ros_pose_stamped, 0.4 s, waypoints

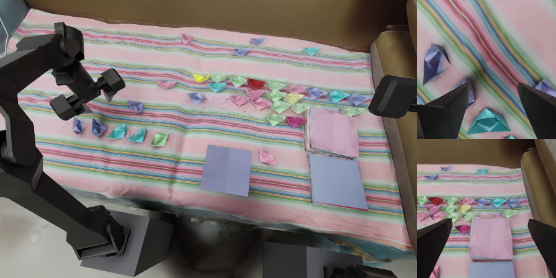R 349 -277 289, 77 2 -64, 1 -100 -2, 86. L 351 434 75, 13 16 -98, 76 -65 0, 54. Camera 52 45 600, 42 7 -91, 17 -99 0
right_pose: {position: {x: 0.3493, y: -0.2768, z: 0.2886}, orientation: {x: -0.905, y: 0.000, z: -0.425, w: 0.009}}
right_gripper: {position: 0.0860}
left_pose: {position: {x: 0.3510, y: 0.4338, z: 0.0748}, orientation: {x: -0.904, y: -0.416, z: -0.091, w: 0.044}}
left_gripper: {position: 0.0539}

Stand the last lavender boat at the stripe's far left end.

right_pose: {position: {x: 0.3493, y: -0.2768, z: 0.2884}, orientation: {x: -0.905, y: 0.000, z: -0.425, w: 0.009}}
left_pose: {position: {x: 0.3959, y: 0.3488, z: 0.0703}, orientation: {x: -0.959, y: -0.267, z: -0.097, w: 0.026}}
